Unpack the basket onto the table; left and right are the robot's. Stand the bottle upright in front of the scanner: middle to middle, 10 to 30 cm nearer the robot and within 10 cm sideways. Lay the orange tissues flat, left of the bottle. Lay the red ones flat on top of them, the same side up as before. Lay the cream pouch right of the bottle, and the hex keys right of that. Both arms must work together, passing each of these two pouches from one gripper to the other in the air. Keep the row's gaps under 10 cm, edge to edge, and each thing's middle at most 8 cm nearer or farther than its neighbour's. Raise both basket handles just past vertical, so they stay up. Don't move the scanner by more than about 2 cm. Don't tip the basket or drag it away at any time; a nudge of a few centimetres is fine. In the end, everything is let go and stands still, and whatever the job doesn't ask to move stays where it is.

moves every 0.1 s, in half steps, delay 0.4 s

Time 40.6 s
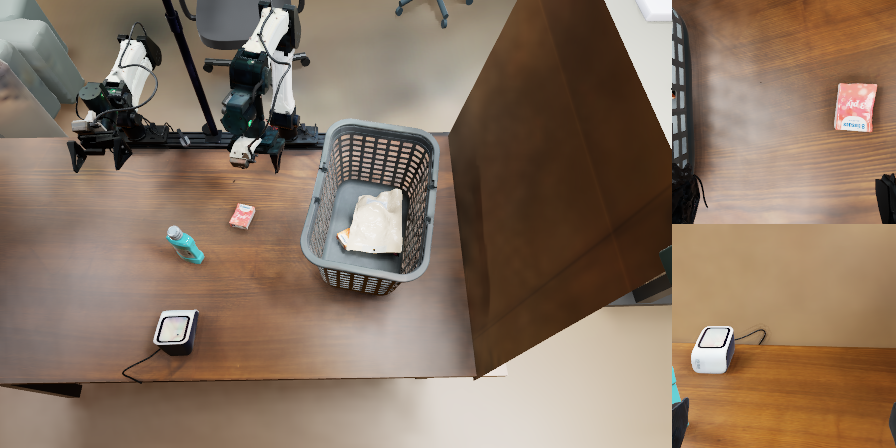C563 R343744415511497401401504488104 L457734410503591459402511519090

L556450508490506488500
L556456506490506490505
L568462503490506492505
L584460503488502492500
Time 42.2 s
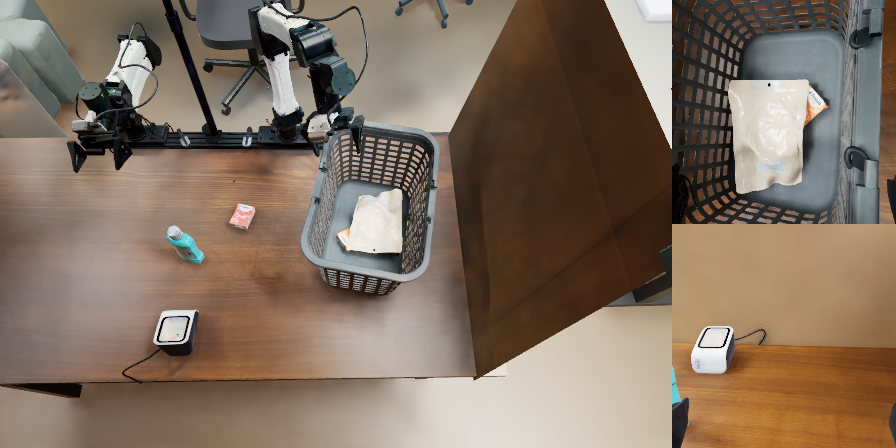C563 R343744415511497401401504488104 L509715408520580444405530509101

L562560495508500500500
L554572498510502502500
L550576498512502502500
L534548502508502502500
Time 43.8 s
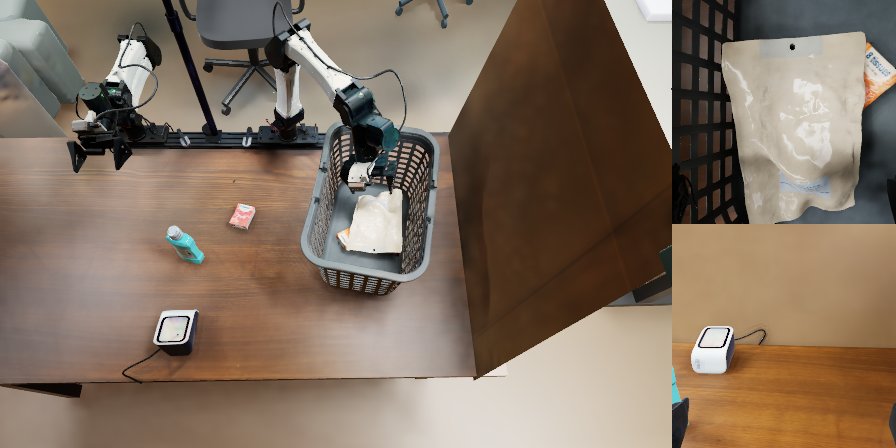C563 R343744415511497401401504488104 L530749402519586453406529516101

L514534516508498500500
L516526514508498498500
L516522514506498498500
L516522514506496498500
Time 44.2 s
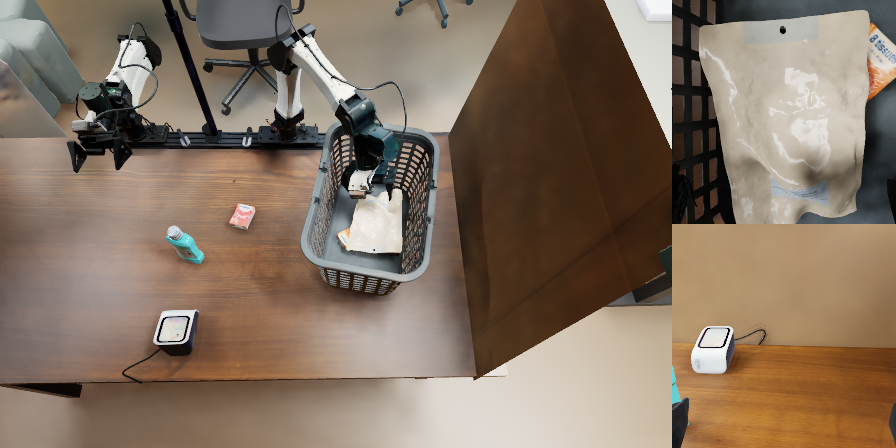C563 R343744415511497401401504488104 L531758403518588456405527517101

L514522514506496498500
L514524514506496498500
L514520514506496498500
L512514512
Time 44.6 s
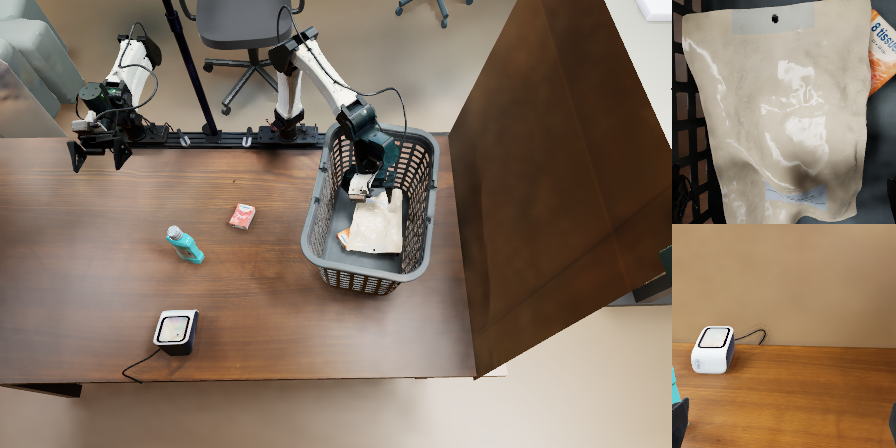C563 R343744415511497401401504488104 L531762403517589458405527518101

L512508512
L512506510
L512506510
L512504510
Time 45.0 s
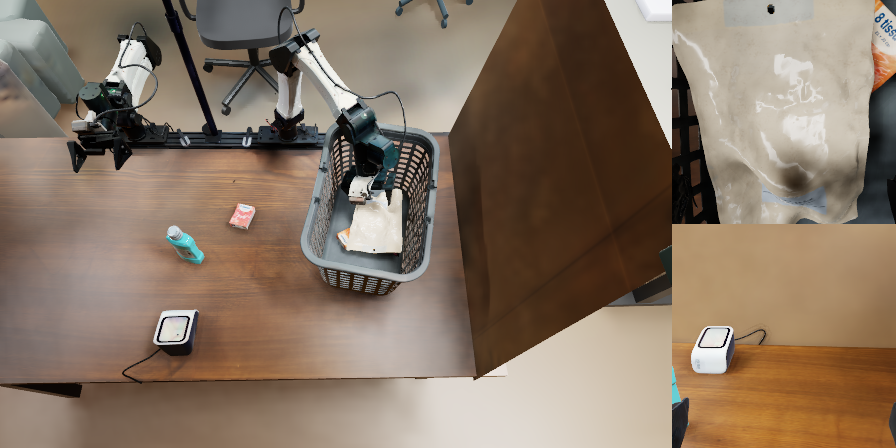C563 R343744415511497401401504488104 L531764404517590459405527518101

L510504510
L510502508
L506502506
hold
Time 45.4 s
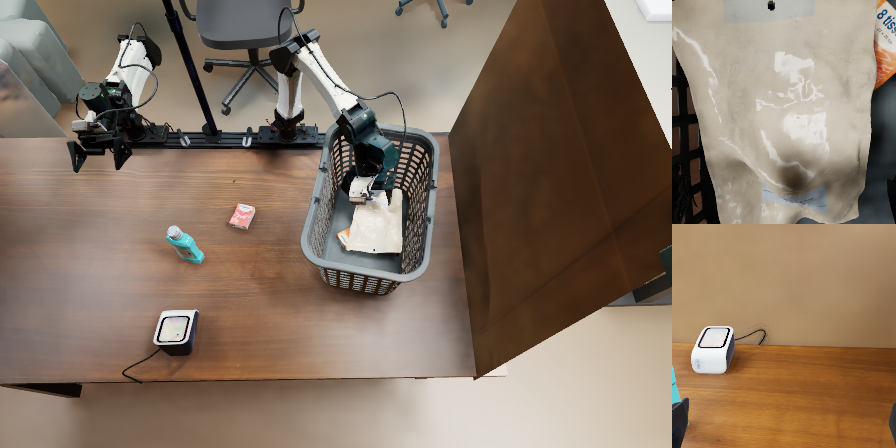C563 R343744415511497401401504488104 L532765404518590460405527518101

hold
hold
L498512492
L494524484
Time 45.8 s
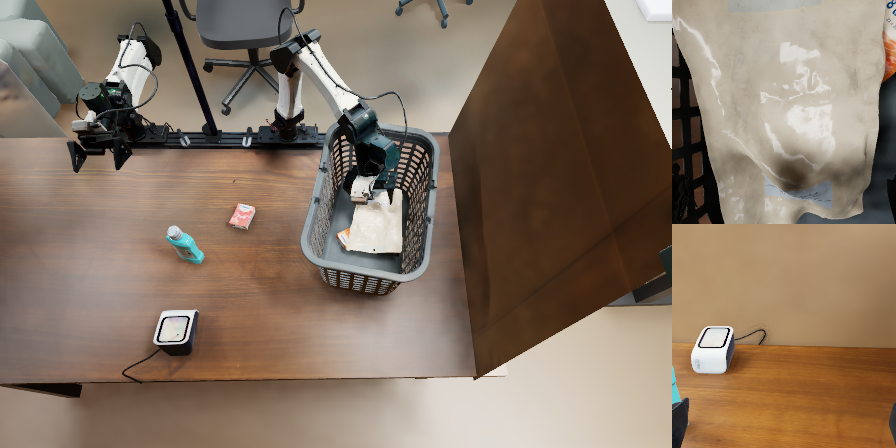C563 R343744415511497401401504488104 L533765405519590461405527517101

L486548474
L478564466
L474564470
L476560478
L484546488
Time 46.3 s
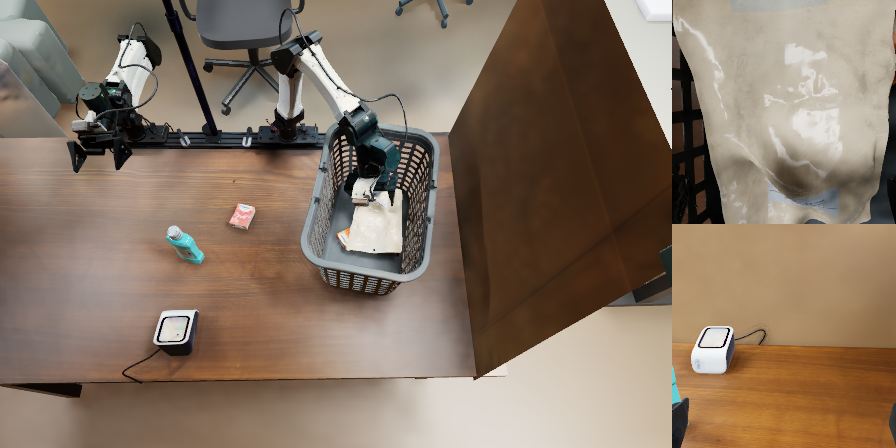C563 R343744415511497401401504488104 L534767404520590460406529517101

L486542490
L488526492500500498500
L490514492498500494500
L500504492500502492500
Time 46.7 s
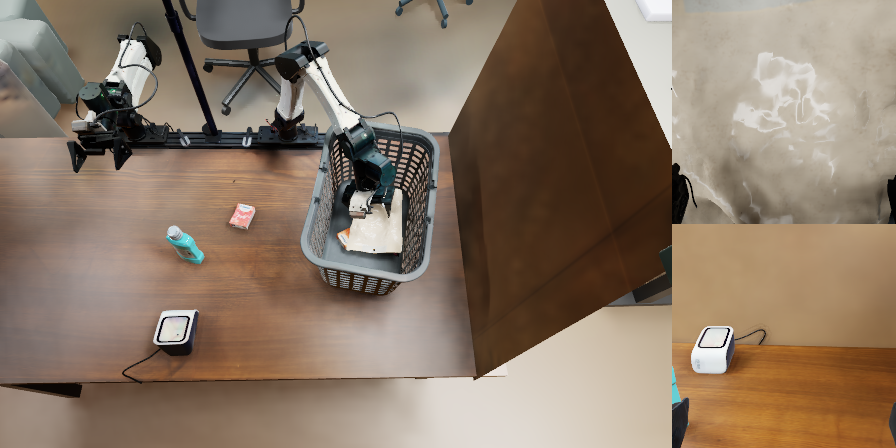C563 R343744415511497401401504488104 L532777401520590461406528518101

L508496490500502490500
L514486486498502482500
L520482486496502476500
L506474492498504480487
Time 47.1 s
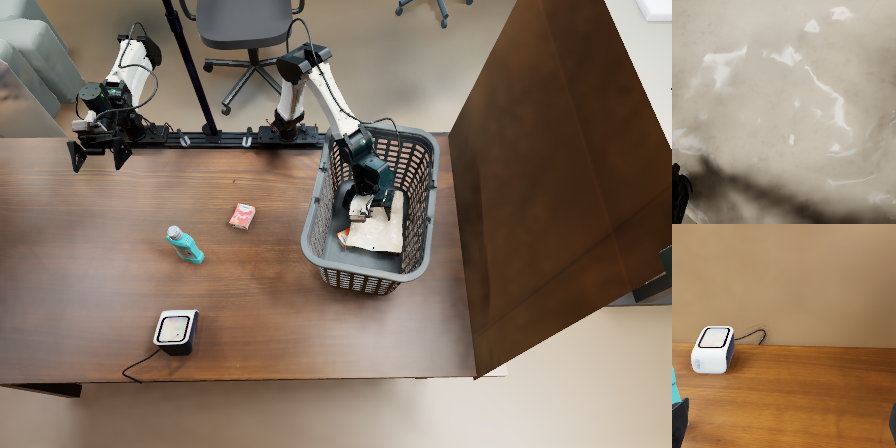C563 R343744415511497401401504488104 L533782400523589460406531516101

L498462498500502482487
L496446498500502482478
L498430498496500482484
L498426498496500482474
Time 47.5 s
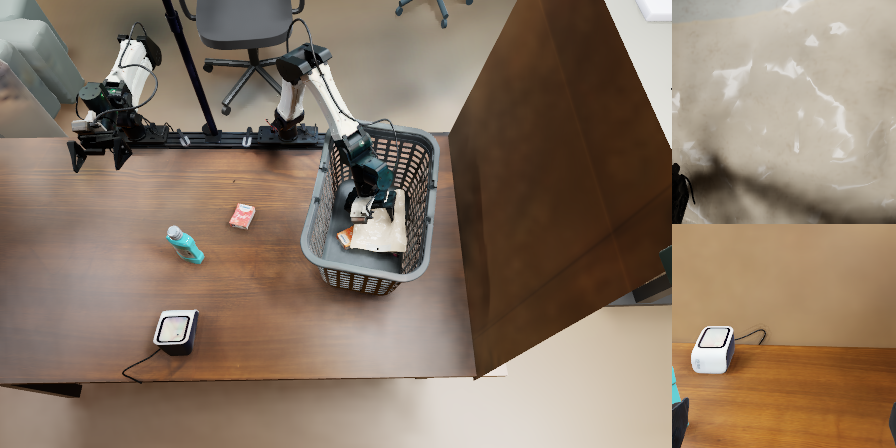C563 R343744415511497401401504488104 L536782399528586458409538516099

L496426496496500482481
L496430494496500484473
L494436494496500486482
L490440488494502488476
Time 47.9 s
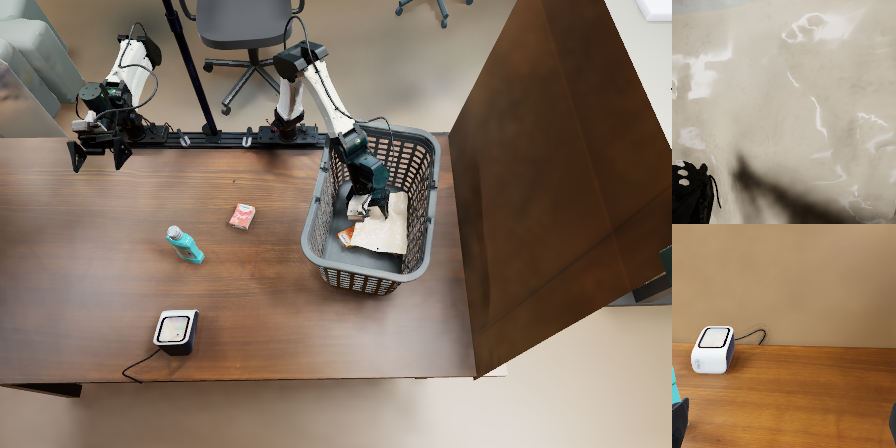C563 R343744415511497401401504488104 L534779399532585459411541517070

L490442488494502490484
L492440486494502492479
L494438484492502492486
L498426482492502494487
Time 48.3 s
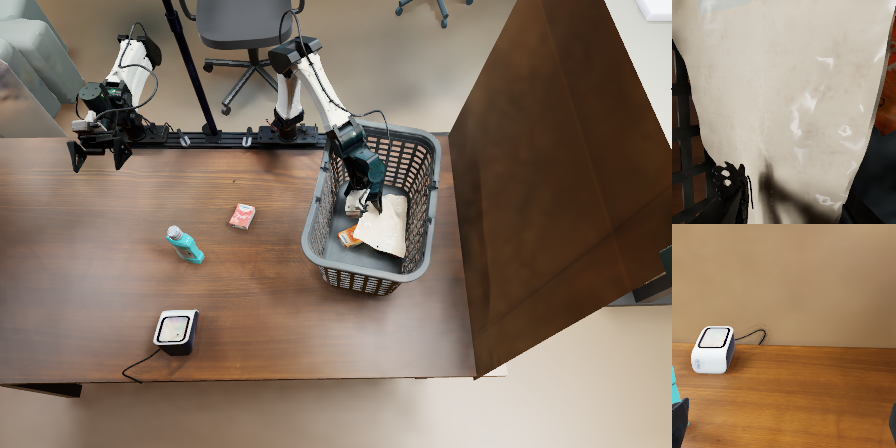C563 R343744415511497401401504488104 L534774400536584460413545517036

L494428484492502498491
L496412480492502498487
L498400480490502496489
L500388476486502494490
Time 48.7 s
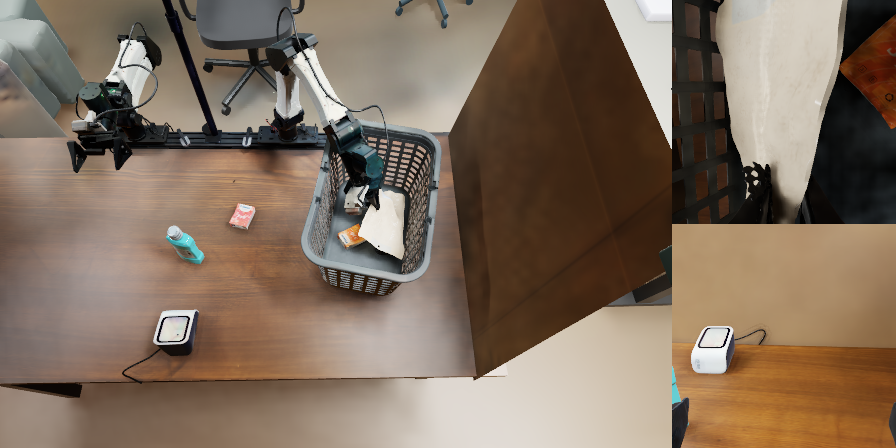C563 R343744415511497401401504488104 L534769401539583460414549517015

L502382474484502492491
L500390476484502492491
L498402476484502492491
L496422480484502492491
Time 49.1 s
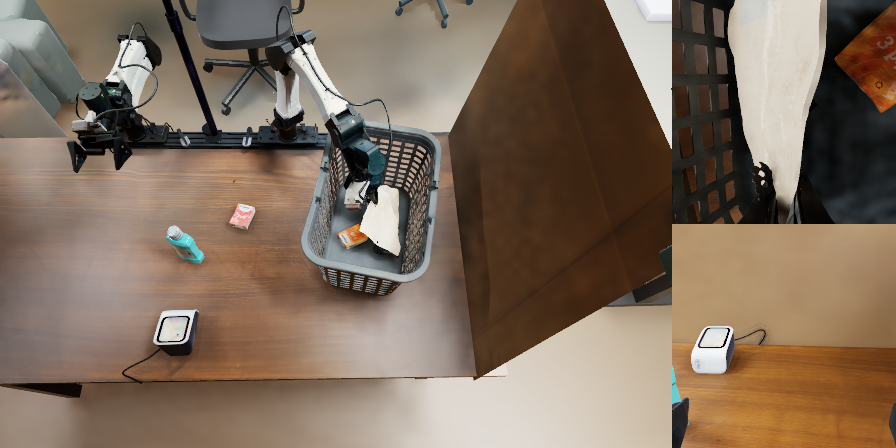C563 R343744415511497401401504488104 L534763402537586464413545519010

L494436482486502494491
L492444484486502494491
L494444482486502494492
L494444482486502494492
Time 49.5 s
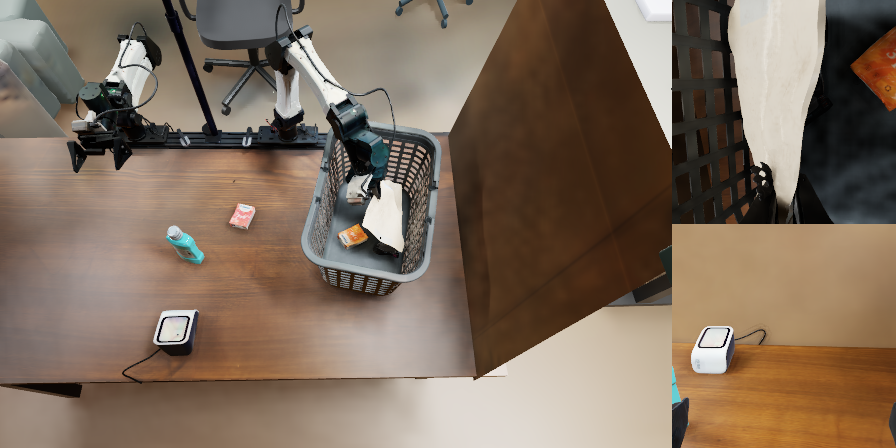C563 R343744415511497401401504488104 L535755401537585463413546518010

L494444482486502494492
L492452484488502494492
L492470488492502498492
L494490494
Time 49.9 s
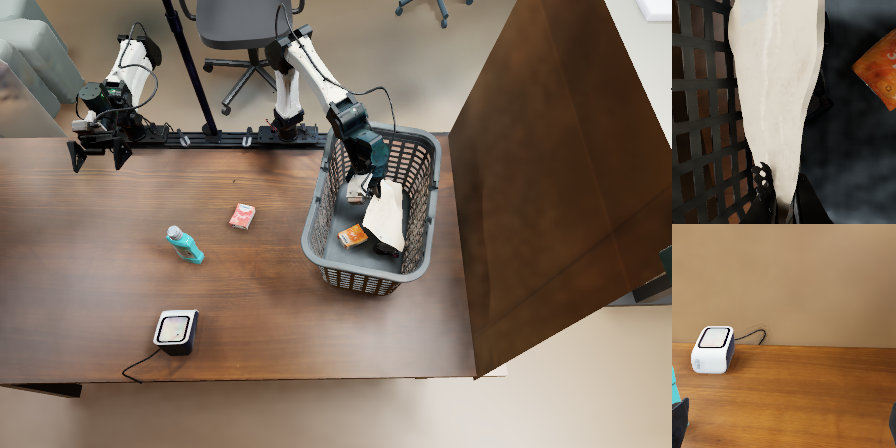C563 R343744415511497401401504488104 L535754401537585463413546518010

L496502498
L498504498
L500504498
hold
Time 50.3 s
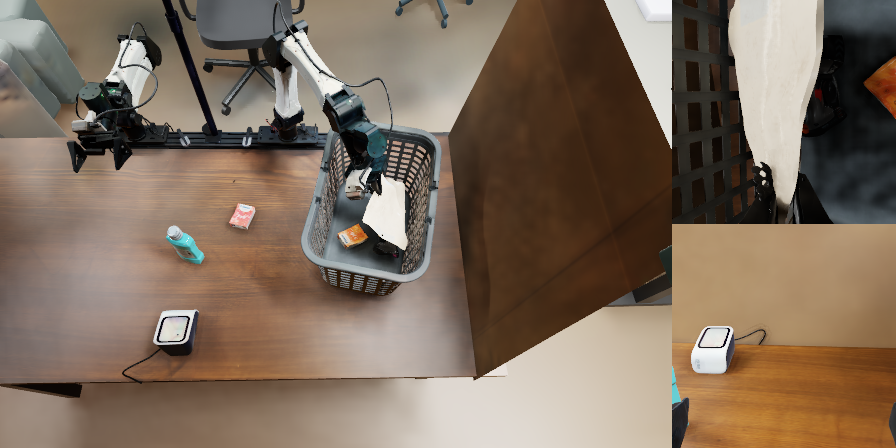C563 R343744415511497401401504488104 L534747399540581458415550516010

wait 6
L494494498498504500492
L488486498496508500492
L474462494492518498492
L464440494486526496492
R504498498502500498500 L454414490480534492492
R506494498504500494500 L448402488476538490492
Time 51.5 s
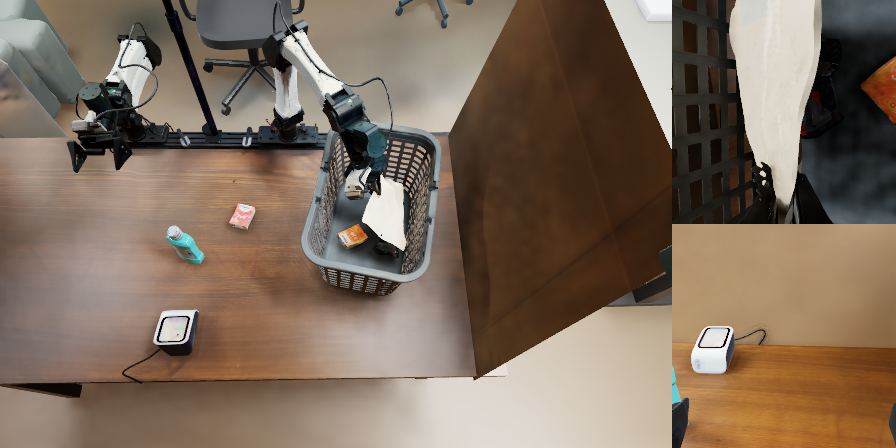C563 R343744415511497401401504488104 L534747398539581457415549516010

R504492496506500494500 L454418488480534492492
R510480494510500488495 L450426488482536494492
R516468492512500482495 L448428490482538494492
R516468494512502480500 L452436492482534494492
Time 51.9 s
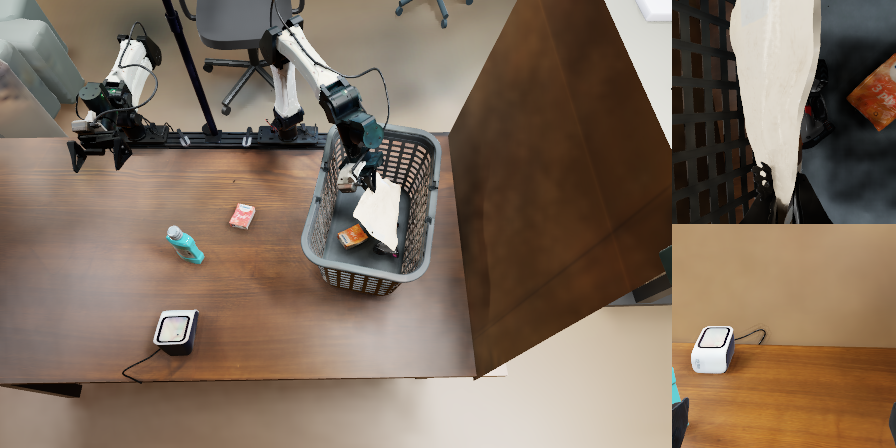C563 R343744415511497401401504488104 L530742398534580450416549521010

R516466490516504474494 L448426490478536492492
R520462486520506470494 L442422490478540492492
R516462488516506472500 L450436492482534492492
R516460488518506470495 L446434492478536490492
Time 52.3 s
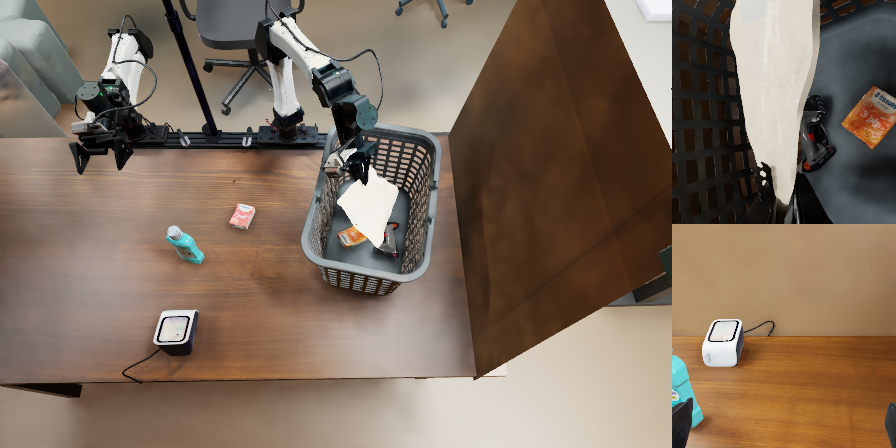C563 R346744414514504401401510486100 L522729396526573437421554530010

R518458486522506466495 L440432494476540490492
R518462486516504472500 L448444496480532492492
R522458486518504468494 L442438494478536492492
R528460486524504466494 L434436495476540492492
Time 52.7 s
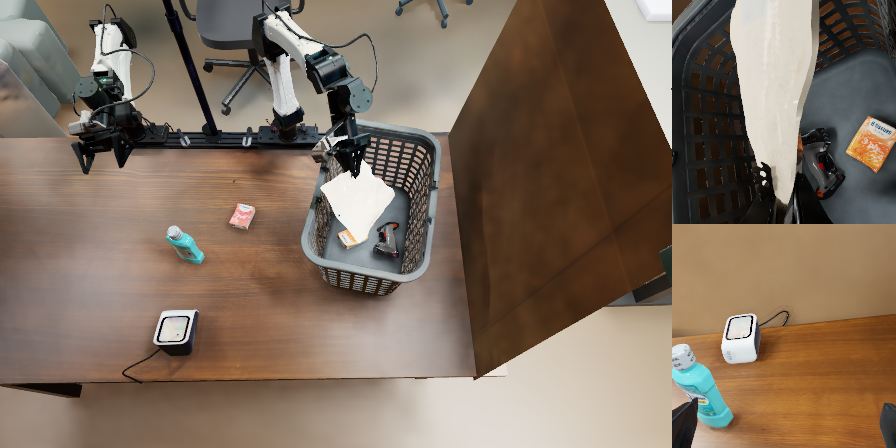C563 R351740413516513402403523487093 L516719394517566426428559536010

R524460488516504472500 L446448496480532492492
R526456486516504468495 L436448499478536492492
R528458488522502464495 L428444499476540490492
R524462488516502472500 L442454498480532492492
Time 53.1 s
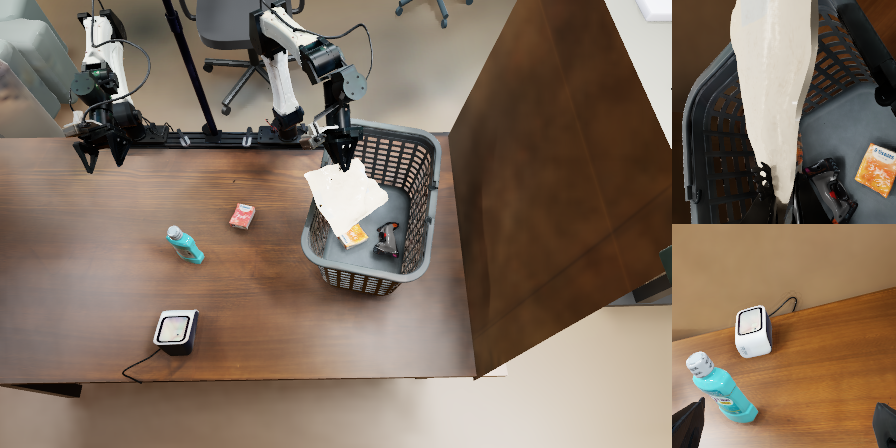C563 R354736411518524405407537491086 L509711393506557418436565540009

R532458488516500468494 L436452499478534492492
R540458490522498464494 L426450499476538490492
R534462490516496470500 L438460499480532492492
R538460490516496468500 L430464501480534492492
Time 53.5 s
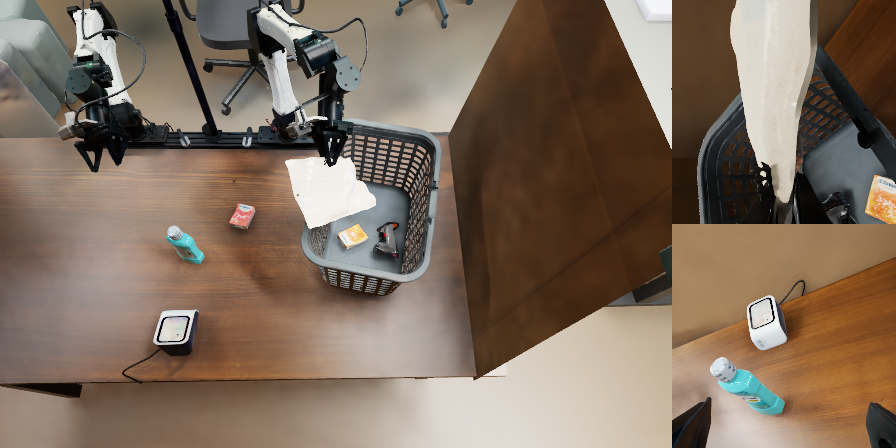C563 R358731408520532408414550498080 L500705392494550414444570544009

R540462492522494466500 L422468501482538494492
R538458490516496470500 L430476503484534494492
R540460490516496468500 L424482503486534496492
R540466494522496468500 L418488501488536496492
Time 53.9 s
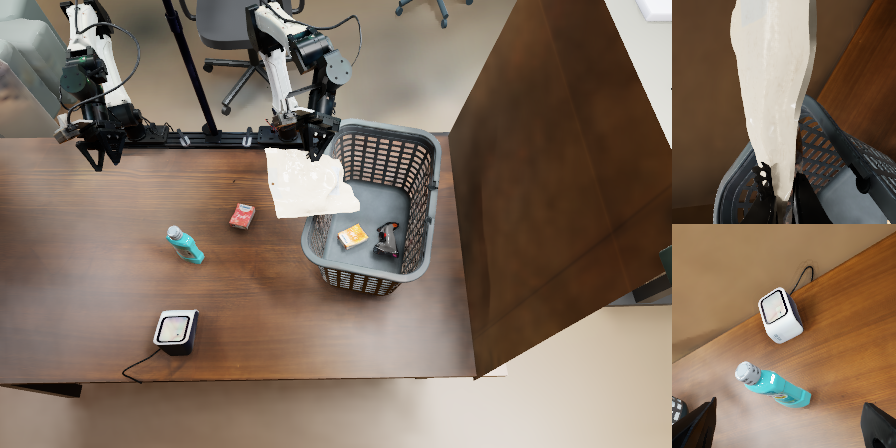C563 R361727406524539411421561505074 L491699391481542411453575546009

R538460494518494468500 L418494501490534496492
R540456492518494468500 L418506501492534498492
R540460494520494468500 L416514499494534498492
R538460492520496468500 L414524501498534500492
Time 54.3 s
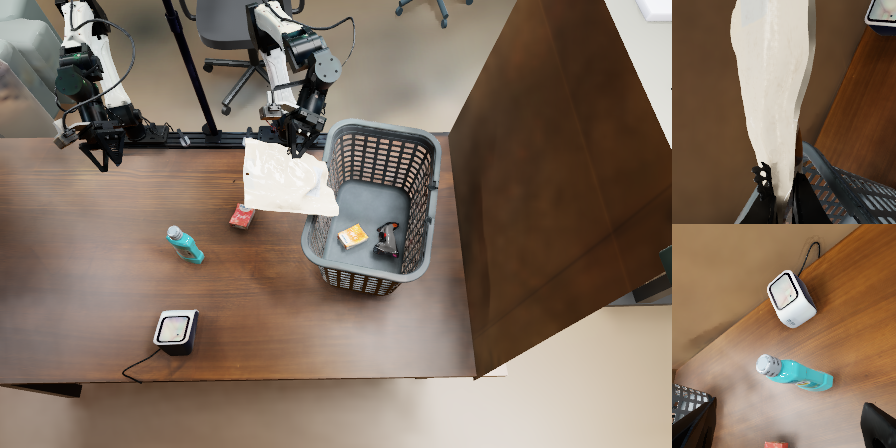C563 R365725404529545416428569512074 L482695390469537412461579547009

R538460492520496468500 L416536499500534502492
R536460492520496468500 L418544497502532502492
R538460492520496468500 L416552495504532504492
R536462492520496468500 L418558493504532506492
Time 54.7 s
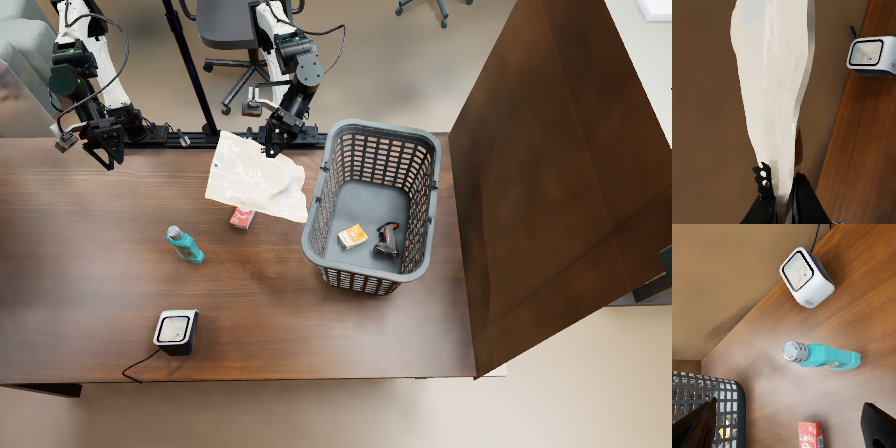C563 R371720402538550422439577520074 L466694389452533419472582550009

R536462492522498468500 L422566491508530506492
R534462492522498468500 L422574491512530508492
R526470496516498476500 L448558494510520506492
R524470496516498476500 L448560496510520508492
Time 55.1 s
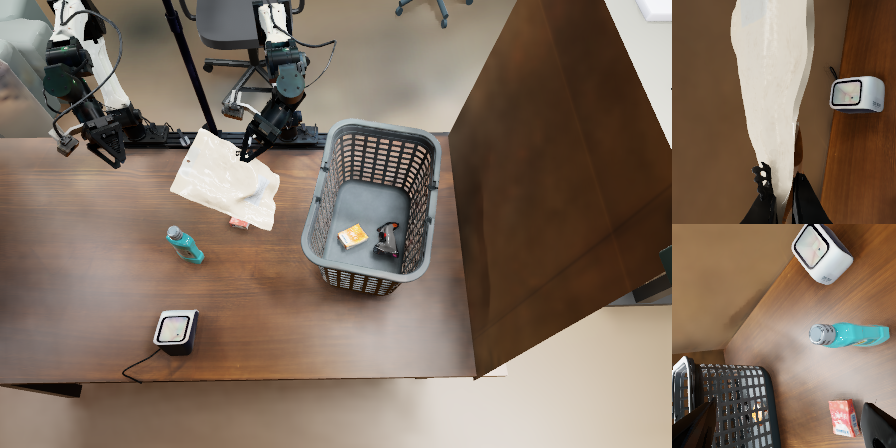C563 R376715400546552428450582528074 L452696389438531428480583552009

R526468496518498474500 L442562494510522508492
R528464492520496472500 L432572495512526508492
R524472496516496478500 L448566496514520508492
R522474496514496480500 L458558500512516506492
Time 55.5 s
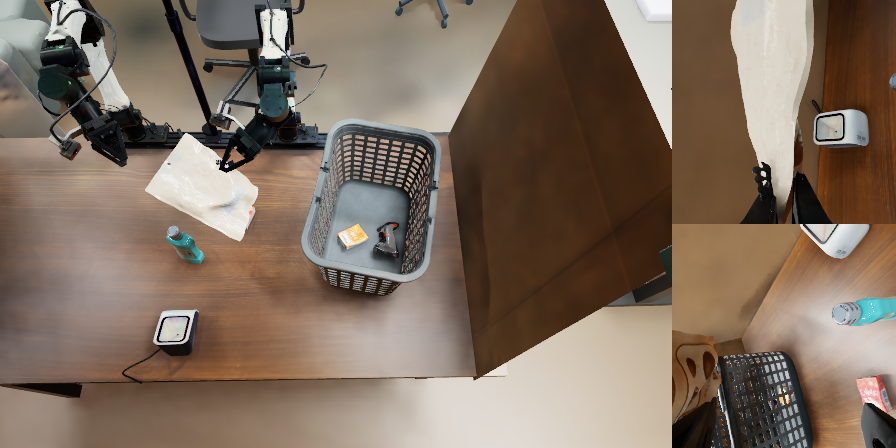C563 R380711399553553434461585536074 L440703387428530437487582555009

R520476498512498482500 L462550502510514506492
R518476498512498482500 L462552500510514506492
R516480498512498484500 L468554500512512506492
R514482498510498486500 L474550502512510504492
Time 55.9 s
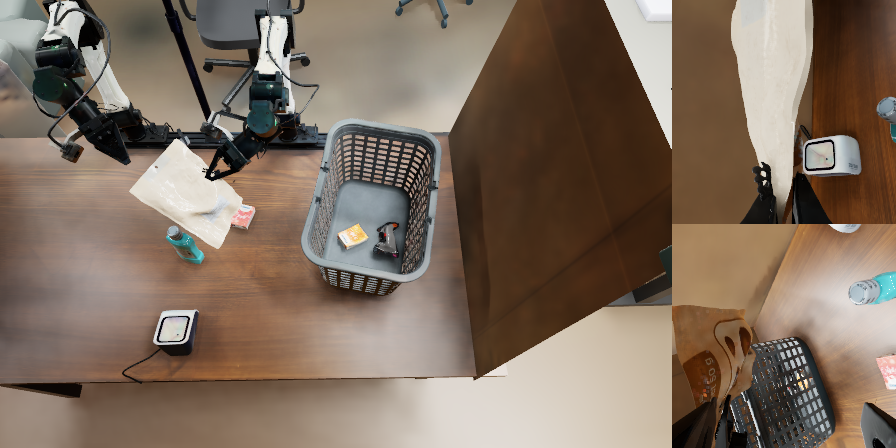C563 R383708397559552439469585543074 L431709385421529446491582557009

R512484498508498488500 L480544504510510504492
R510486500506498490500 L482540504510508504492
R508486500506498492500 L484540502510508504492
R508486498506498492500 L482542502510508504492
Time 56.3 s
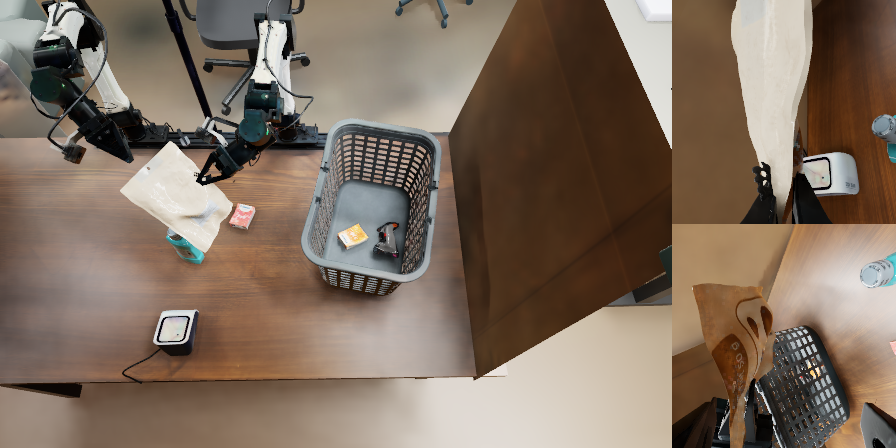C563 R385706397562552441474585547074 L426711385417527451493581558009

R508484496506498492500 L482542504510508504492
R508488498504498492500 L486542506510508502492
R506490500502498494500 L492538506510506502492
R504490500 L496534504508504502492
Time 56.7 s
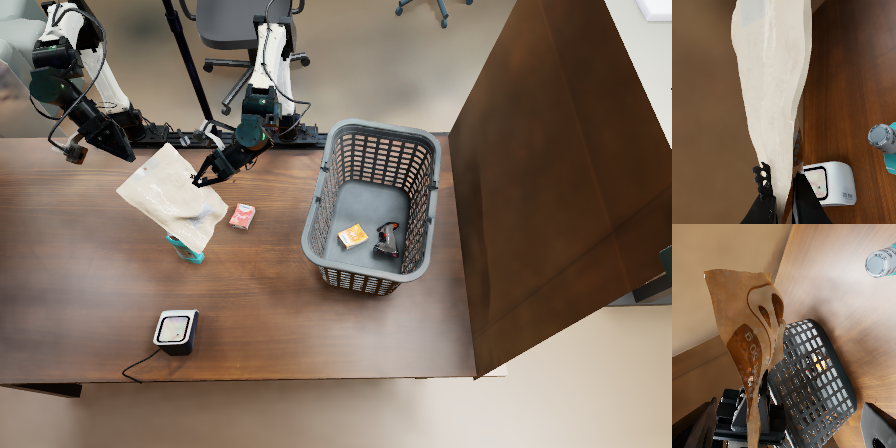C563 R387705397565551443478584550074 L423713384415527454494581558009

R504490500 L496532506508504500492
R504490500 L498532506508502500492
R502490500 L498532506508502500492
R502492498 L498526504506502500492
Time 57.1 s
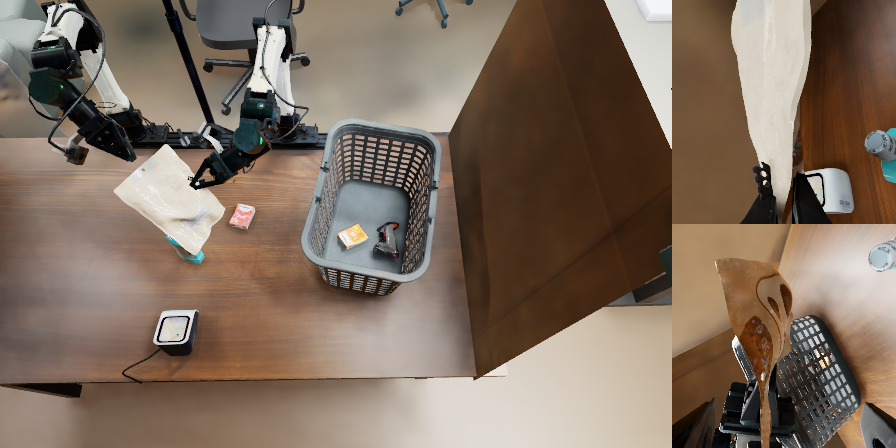C563 R387704396566551444479583551074 L421715384414526456494580559009

R502494498 L498514502
L498504500
hold
hold
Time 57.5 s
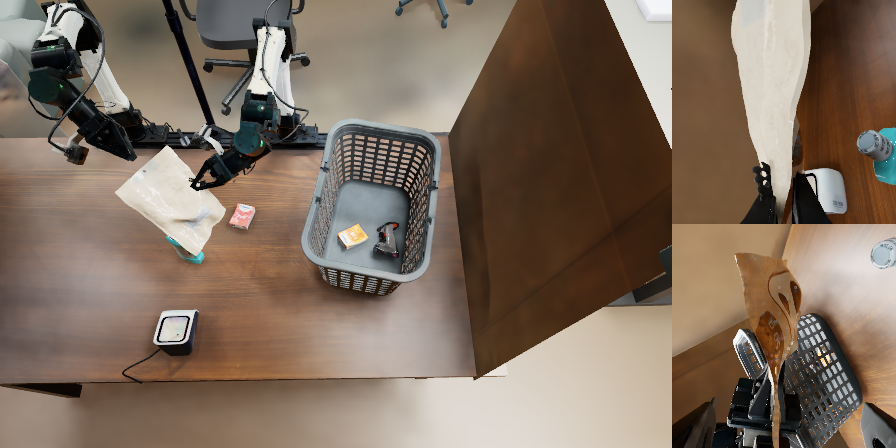C563 R388704396566550444480583551074 L421717385414527457495579561009

hold
hold
R506504496500500500493
R512508494502502502493
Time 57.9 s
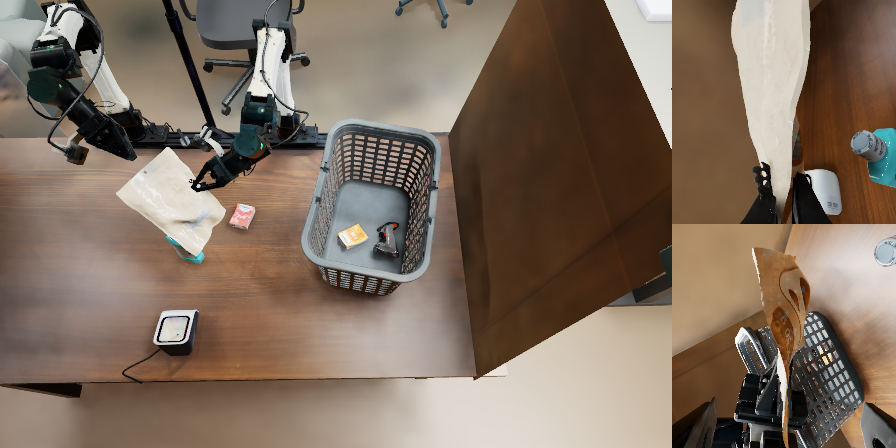C563 R388703396567550445480584551074 L421718385414528458495578562009

R526516486502502502491
R538520480500504504494
R530518484
R526524484502506506494
R522524482502506506494
R526526482502506506500
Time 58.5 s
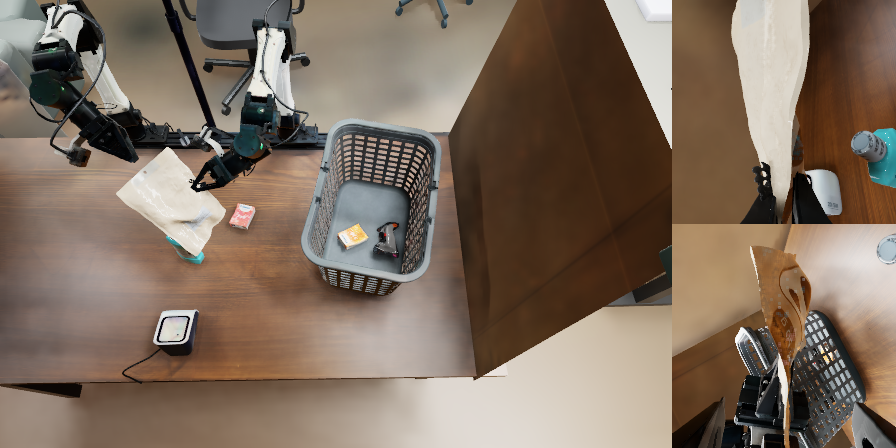C563 R390704395568549445481583552064 L421718385414528458495578562009

R520524484500506504500
R516520488500506504500
R512522490500504504500
R514528490502504506500
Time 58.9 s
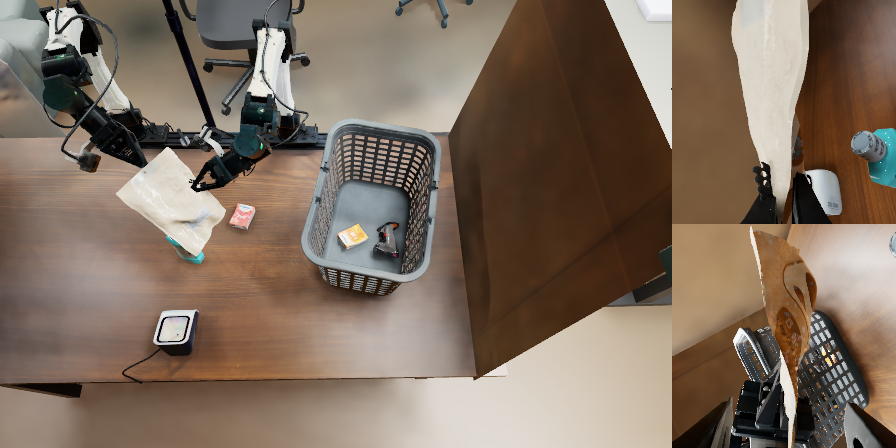C563 R395706393567550446480583552057 L421718385414528458495578562009

R514530490502504506500
R512530490504504506495
R510530490502504504495
R508526494502502504460
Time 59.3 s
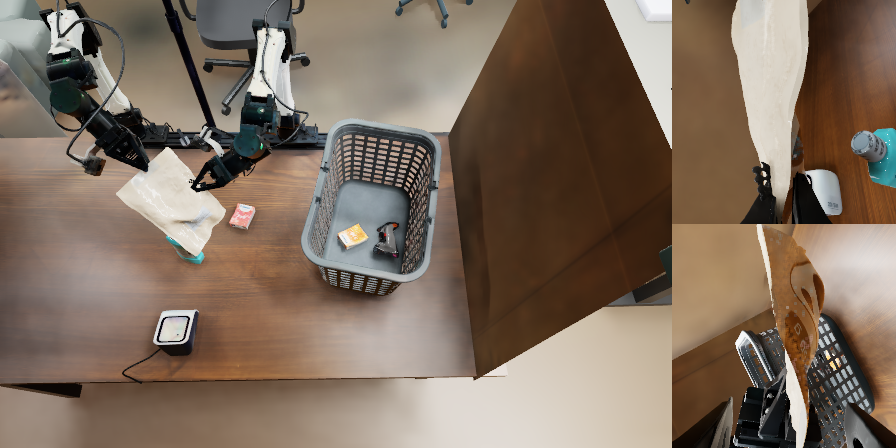C563 R398706391567549444481584552057 L421718385414528458495578562009

R506526500502502506460
R504528502504502506467
R504522500502502504486 L500502504
R506518500502502504494 L500502504
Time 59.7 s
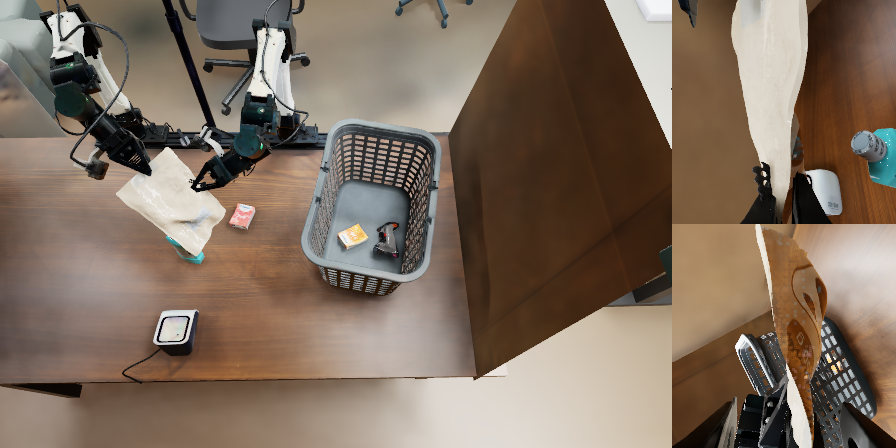C563 R399707389566549444481584551043 L421718385414528458495578562009

R506518500 L500502504
R504518500 L500502504
R504516500
R504512502 L498496504
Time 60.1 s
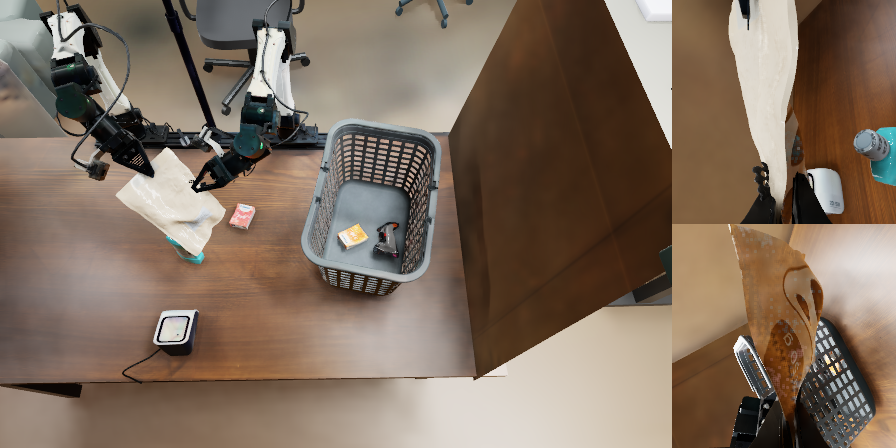C563 R399709389566550444481583552003 L421718384414527457494579562009

R502508502 L498492504
R502506502 L496492504
R502504502 L496490504
R502504502 L496492504
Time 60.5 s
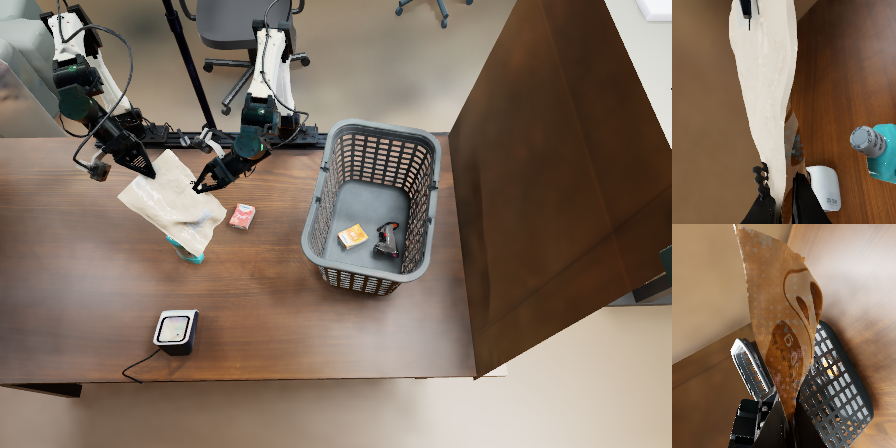C563 R400710389565551443480583552002 L421720384414528457495578562009

L496492504
R502504502 L496492504
L496492504
L496492504
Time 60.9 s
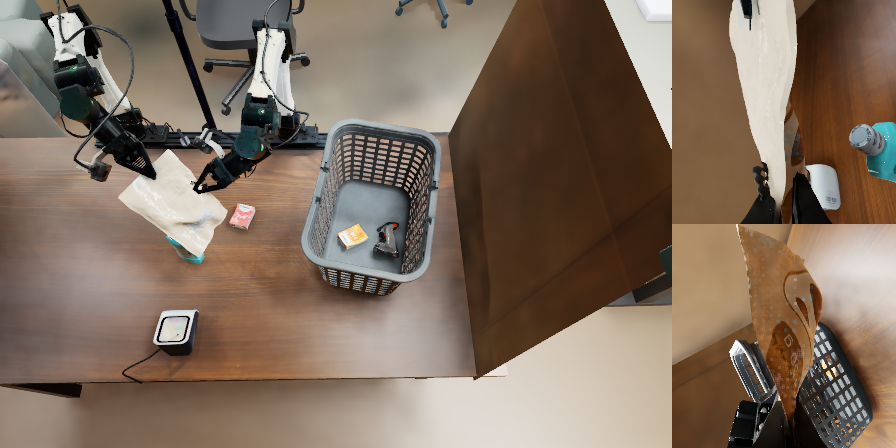C563 R400710389564551443480583552002 L421720384414529457495578562009

L496492504
L496492504
L496492504
L496492504
L496492504
L496492504500502502509
L496492504500502502514
L496492504
L498494502498502502494
R492484496 L516502484498490496488
R492482498494500500498 L520506480498488494494
R492482498 L518506480498488494500
R492482498 L516506482498488494500
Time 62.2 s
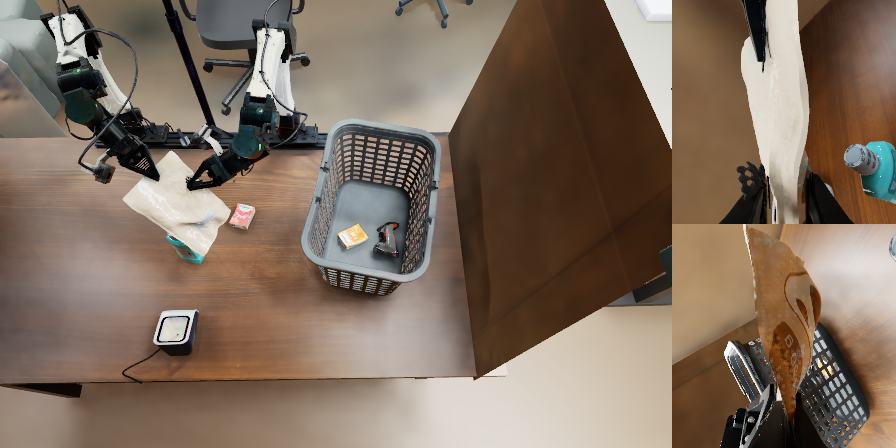C563 R401713389564553445480581555002 L419718387411526463496577563019

R494482500494498500499 L516506482498490494500
R496482502 L516506484498490494514
R496482502 L514504486498490494513
R498484500 L524502494498492496523
R500484500 L526494508500498498516
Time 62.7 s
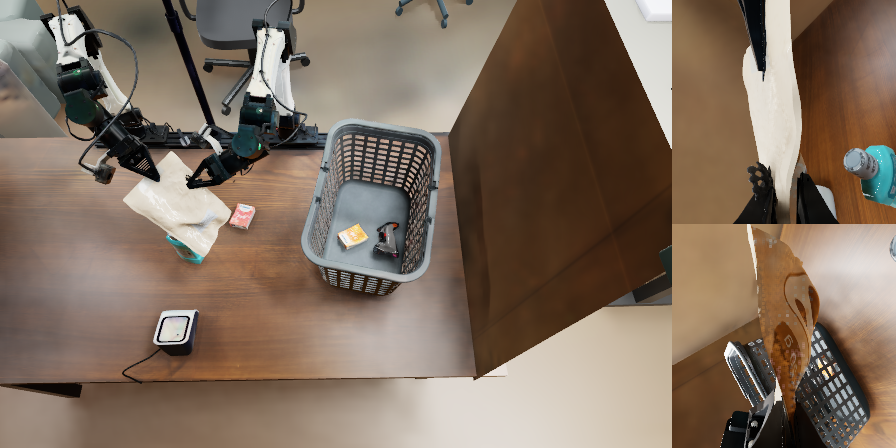C563 R401713389564553445480581555002 L418718387411526463496577563013

R494492496494504496499 L542484524500502500513
R488496494494508496499 L552476534500504500506
R476504488490516496499 L562466533498506502505
R468522486492522498499 L564460529496506502500
